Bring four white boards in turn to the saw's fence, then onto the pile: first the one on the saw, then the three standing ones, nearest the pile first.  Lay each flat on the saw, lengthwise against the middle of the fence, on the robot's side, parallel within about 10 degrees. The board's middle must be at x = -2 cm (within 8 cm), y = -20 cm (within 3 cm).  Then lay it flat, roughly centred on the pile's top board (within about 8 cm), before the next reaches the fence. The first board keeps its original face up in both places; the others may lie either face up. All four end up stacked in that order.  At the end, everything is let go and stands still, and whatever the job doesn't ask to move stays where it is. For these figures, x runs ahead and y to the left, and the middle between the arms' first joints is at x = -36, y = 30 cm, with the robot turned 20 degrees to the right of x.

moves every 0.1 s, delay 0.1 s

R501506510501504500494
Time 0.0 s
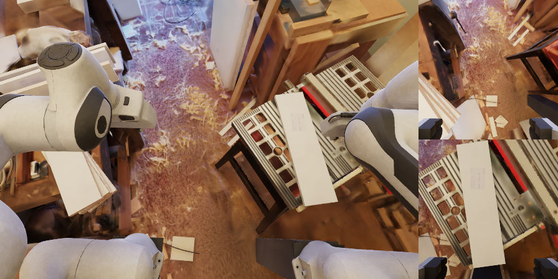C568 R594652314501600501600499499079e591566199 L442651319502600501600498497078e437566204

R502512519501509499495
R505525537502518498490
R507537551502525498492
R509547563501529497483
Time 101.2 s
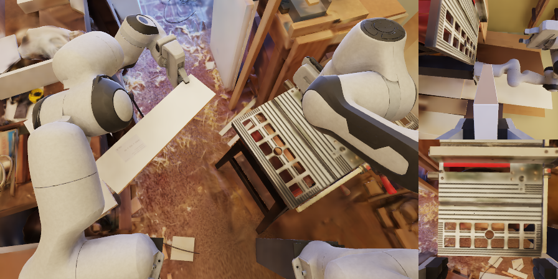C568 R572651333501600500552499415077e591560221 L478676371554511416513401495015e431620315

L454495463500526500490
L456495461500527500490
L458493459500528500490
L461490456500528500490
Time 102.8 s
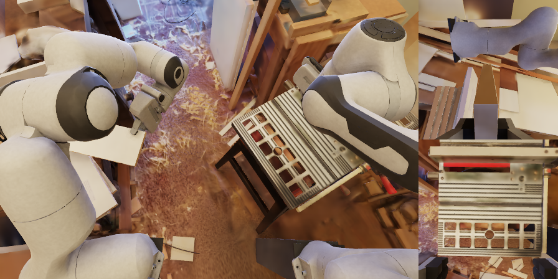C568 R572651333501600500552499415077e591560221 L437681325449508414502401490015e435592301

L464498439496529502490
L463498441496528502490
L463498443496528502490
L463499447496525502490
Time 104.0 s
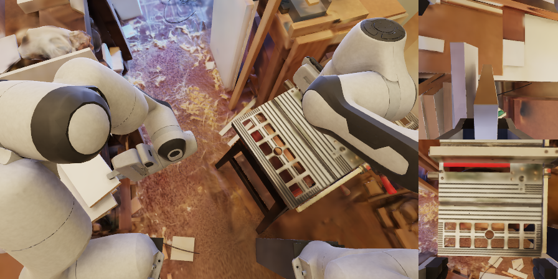C568 R572651333501600500552499415077e591560221 L420692295410501455499400498015e438580291

L485512489498500502490
L487509490
L489506492
L489503493
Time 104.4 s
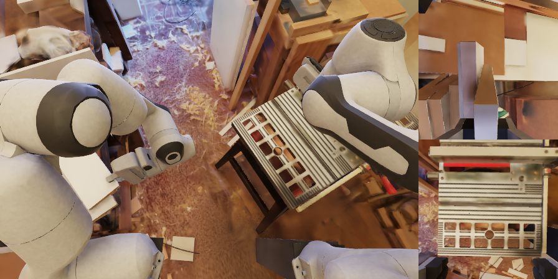C568 R572651333501600500552499415077e591560221 L418696293410501456500400499015e437583294

L490502494
L490502494499499501523
L490502494499499501523
L490502494499499501522
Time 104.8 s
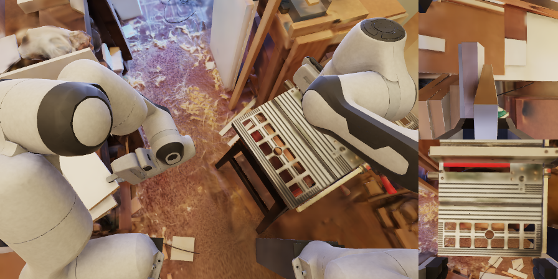C568 R572651333501600500552499415077e591560221 L418696293410501456500400498026e437583294

L491502494
L494502495
L497502495
L500502497
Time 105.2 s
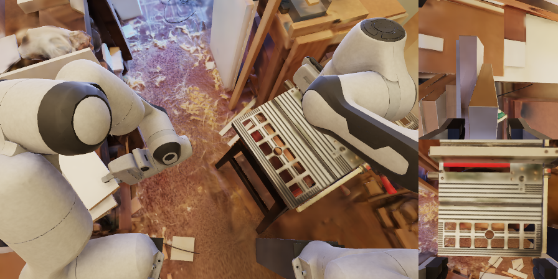C568 R572651333501600500552499415077e591560221 L416696292411499455502400498037e436583294

L501502498
L501502500
L504502501
L508501501
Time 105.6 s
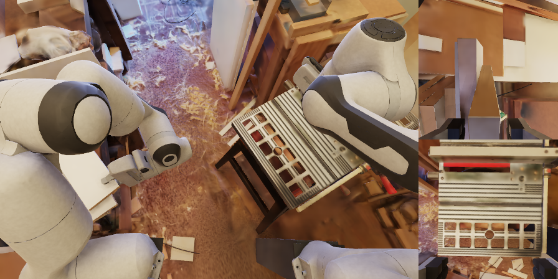C568 R572651333501600500552499415077e591560221 L416696291411499455502400499037e436583294

L507501501
L507501501
L506500501
L506500501
L505500501
L505500501
L505500501
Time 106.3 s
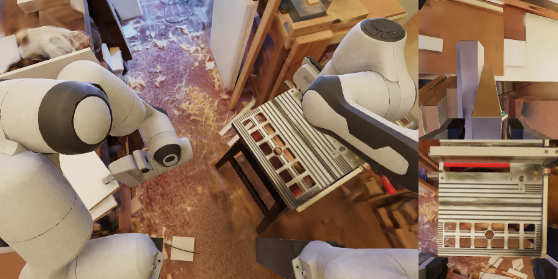C568 R572651333501600500552499415077e591560221 L416696291410499456501400499037e436584295

L504500501
L503499501
L503499500
L502499500
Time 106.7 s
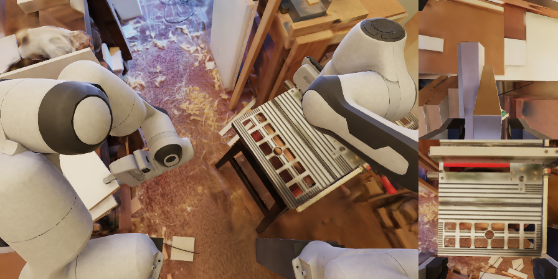C568 R572651333501600500552499415077e591560221 L417697292410500456500400499037e436583295

L502499500
L502499499
hold
hold
hold
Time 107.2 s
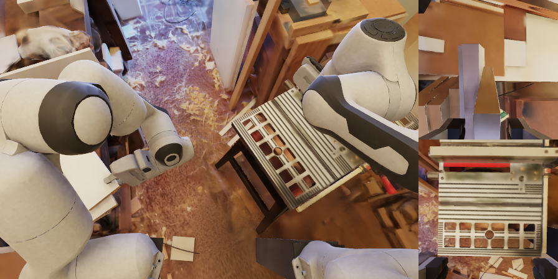C568 R572651333501600500552499415077e591560221 L417696292410500456500400499037e437583295

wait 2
L504499503
L509499505
L519499510
L526499514
L536499518
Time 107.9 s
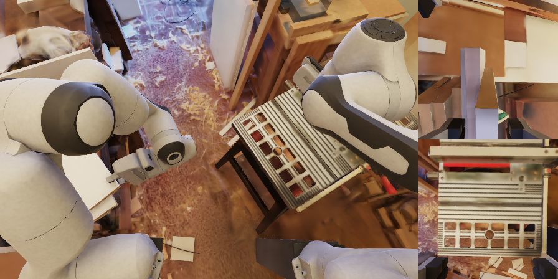C568 R572651333501600500552499415077e591560221 L420696293411501455500400499037e438584295

L543498521
L543496527500499500500
L540494532502497498500
L526489541507491495500
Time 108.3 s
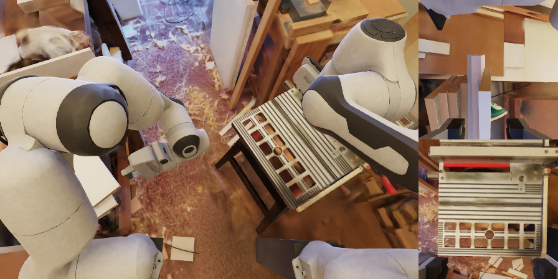C568 R572651333501600500552499415077e591560221 L432695299411502455499400498037e443585296

L513484548511485492500
L500478554515480489500
L490472557518477487500
L485469558520476486500
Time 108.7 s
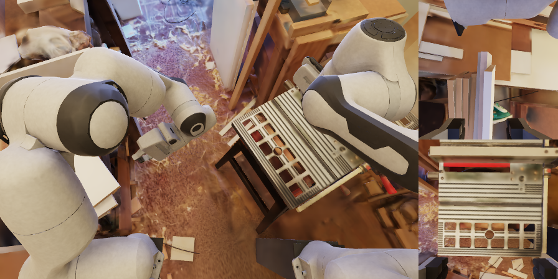C568 R572651333501600500552499415077e591560221 L439693313418514445492401487037e442585296

L483469557521476485500
L485470556522477485500
L487471556522478485500
L487473556522479486500
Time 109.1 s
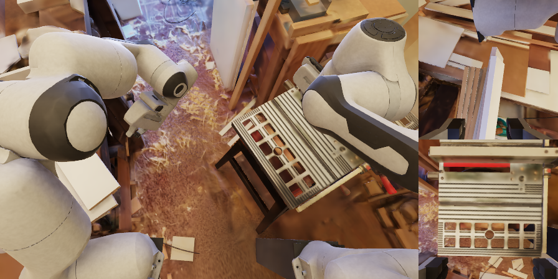C568 R572651333501600500552499415077e591560221 L435684331437538432484408464037e436580291

L485474556522479487500
L480478557522479488500
L475481558523479489500
L467486560524480491500
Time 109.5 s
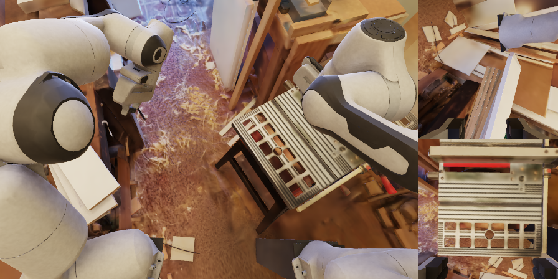C568 R572651333501600500552499415077e591560221 L432677348459560432483421441037e431578289

L462489561525480493500
L456494562525480496500
L452499563526480498500
L448504565526480499500
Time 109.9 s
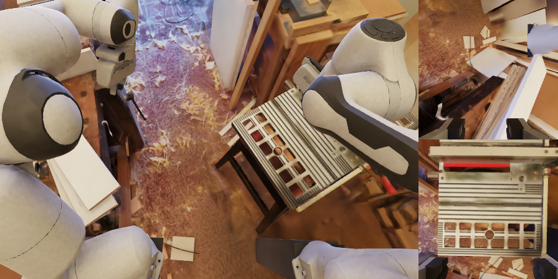C568 R572651333501600500552499415077e591560221 L420673366476579444490441420037e426579288

L445508566527479500500
L443510567526479500500
L442510567526479501500
L443510566525480501500
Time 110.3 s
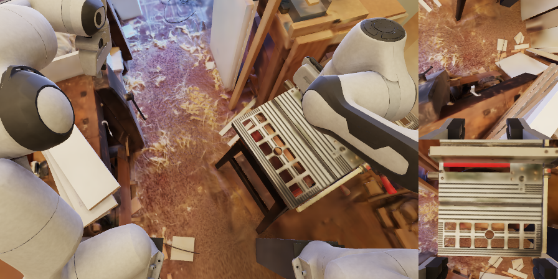C568 R572651333501600500552499415077e591560221 L404674385485592465506466406037e420583291

L445510566525481501500
L448511563523483501500
L451512561521484501500
L455514557517486501500
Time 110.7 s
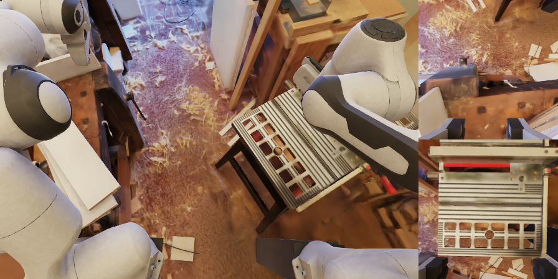C568 R572651333501600500552499415077e591560221 L387676403487598487523490403037e415591296

L459516554515488501500
L464518550512490501500
L468519546510492502500
L474516539508494502500
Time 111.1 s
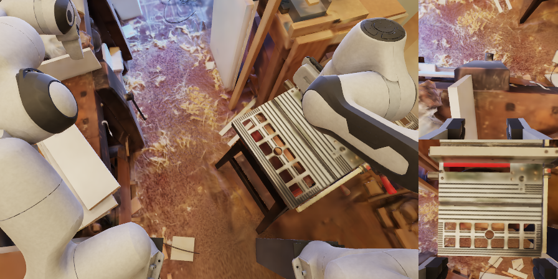C568 R572651333501600500552499415077e591560221 L376681416487599499533504406037e411602303

L480512533506495502500
L487506523504496502500
L491502515503497502500
L494498508501497501500
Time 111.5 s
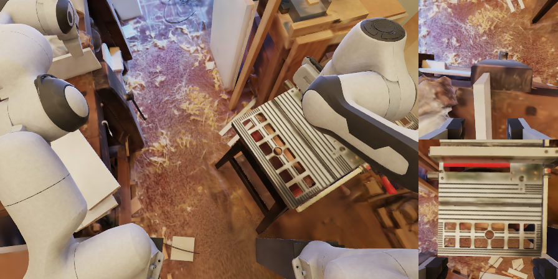C568 R572651333501600500552499415077e591560221 L371685424486599505535509407037e410613308

L495496503
L495496501
L495497500
L496499500
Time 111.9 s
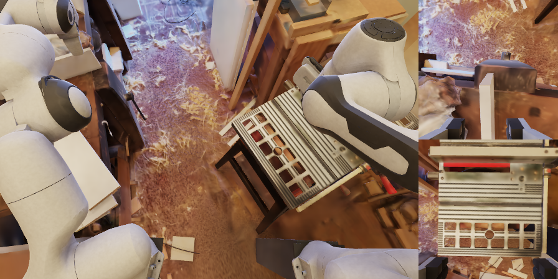C568 R572651333501600500552499415077e591560221 L370685426486599505536510407037e410615308

L498500501
hold
hold
hold
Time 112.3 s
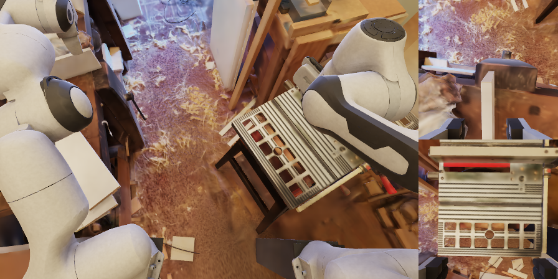C568 R572651333501600500552499415077e591560221 L370684426485599505538510408037e410616309

hold
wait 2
L497504499
L495509499
L492516499
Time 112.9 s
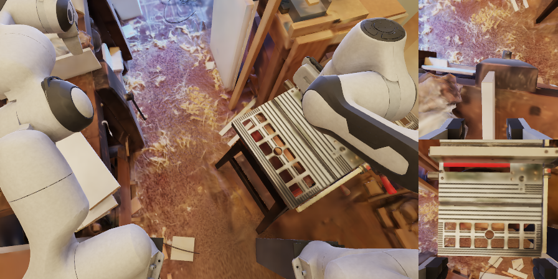C568 R572651333501600500552499415077e591560221 L369685426485599505538510408037e410617309

L490523500
L490526502
L491527503
L493526505
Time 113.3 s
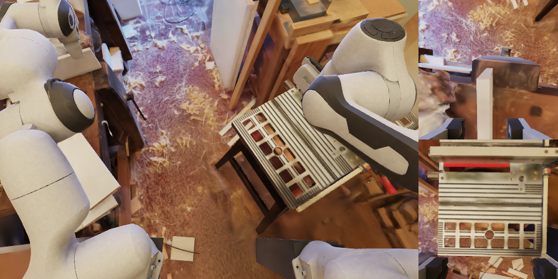C568 R572651333501600500552499415077e591560221 L367691425485599502539508408037e409620310

L495525505
L496522504
L497521503
L497518501
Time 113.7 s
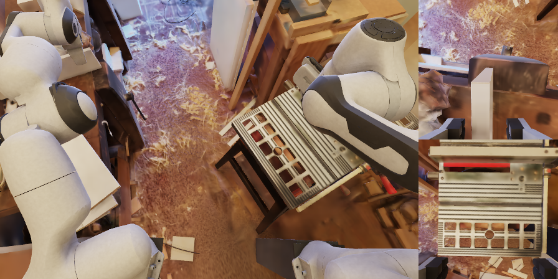C568 R572651333501600500552499415077e591560221 L366698425485599502539508408037e409624311

L498517500
L498516498501501500500
L499517496
L499515496
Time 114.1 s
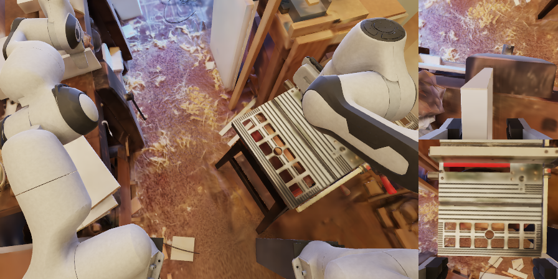C568 R572651333501600500552499415077e591560221 L366703424485599502539508408037e408627311

L500513496
L500508497
L501504498
L500502499
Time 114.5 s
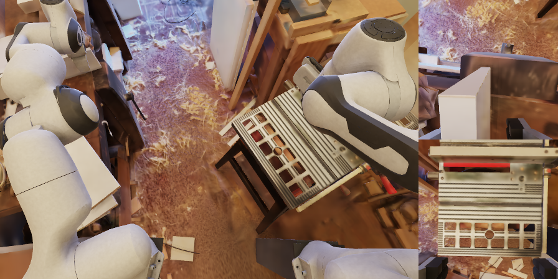C568 R572651333501600500552499415077e591560221 L366707424485599502539508408037e408628311

hold
hold
L500501498
L500500497
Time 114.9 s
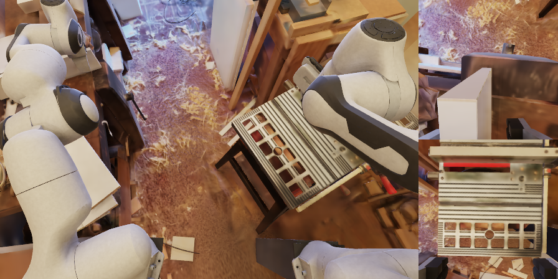C568 R572651333501600500552499415077e591560221 L366707424485599503539509408037e408627311

L500499496
L501499496
L500499496
L500499498
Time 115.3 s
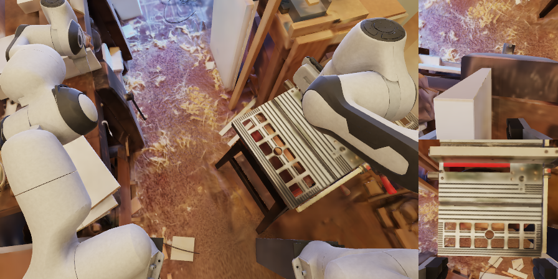C568 R572651333501600500552499415077e591560221 L366707424485599504538509408037e408626311

hold
hold
L500498501
L501498501
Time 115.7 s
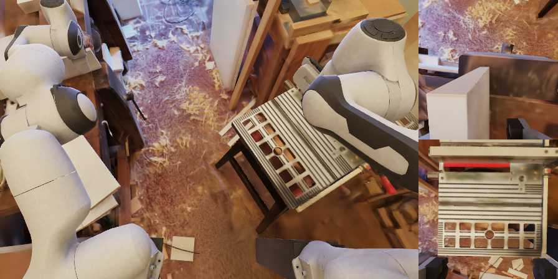C568 R572651333501600500552499415077e591560221 L366707423485599503538509408037e408625310

L501498501500500500462
L501499501500500500462
L501500501500500500478
L501501501500500499485
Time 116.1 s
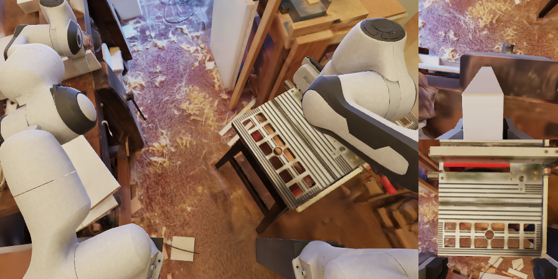C568 R572651333501600500552499415077e591560221 L366707423485599504538509408015e408625310

L501501501500500499485
L501501501500500499485
L501499500499500500490
L501498499499500501490
L502493497498500504490
L502488496497500506490
L503482494496499509490
L502475492495499512490
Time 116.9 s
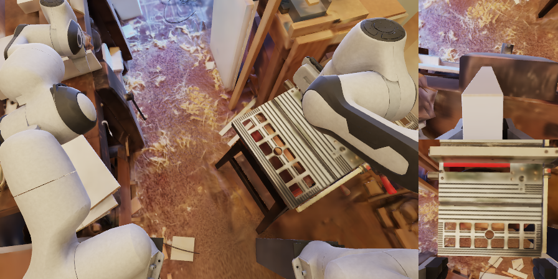C568 R572651333501600500552499415077e591560221 L366707423485599503538509408015e408624310

L500466489494499514490
L498458487494499515490
L498449485494499514490
L496441483495500513490
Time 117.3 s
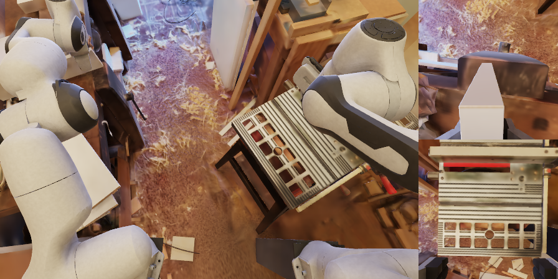C568 R572651333501600500552499415077e591560221 L369702422480598500539508408015e411619310

L496434480496500512490
L496430478497500511490
L497429476497500510490
L498429475497500509490
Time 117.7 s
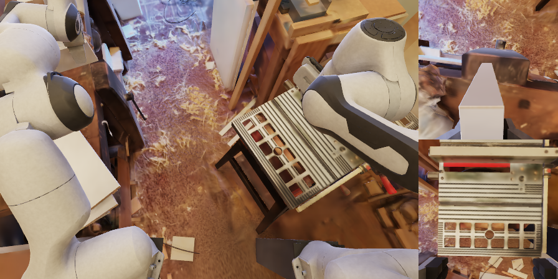C568 R572651333501600500552499415077e591560221 L370687418476597499539508408015e413608307

L498438478497500509490
L498448481497500508490
L497464486497501508490
L496478491497501507490
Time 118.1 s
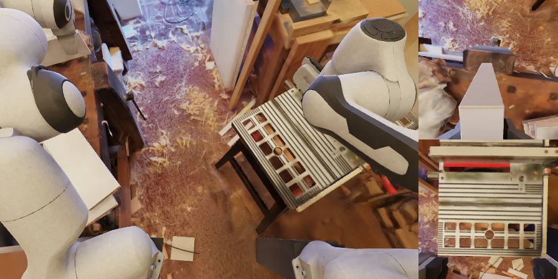C568 R572651333501600500552499415077e591560221 L371671414474597497539508408015e415597301

L494486494498501507490
L493489496498501507490
L493488497498501507490
L492486499499501507490
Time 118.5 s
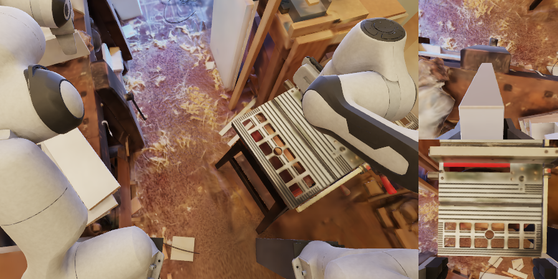C568 R572651333501600500552499415077e591560221 L372670412474597496539507408015e416595300

L493486499499501506490
L496489499499500505490
L498493499
hold
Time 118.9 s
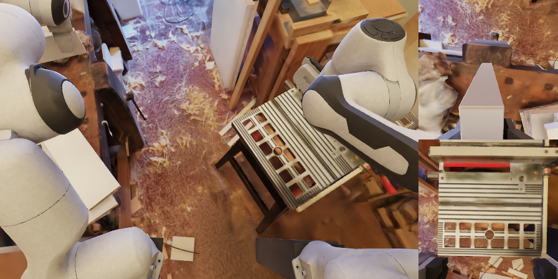C568 R572651333501600500552499415077e591560221 L370667412469595496538508408015e417594300

L500502501
L499504501
L499504501
L499504502
L500504502
L500503502
L500503502
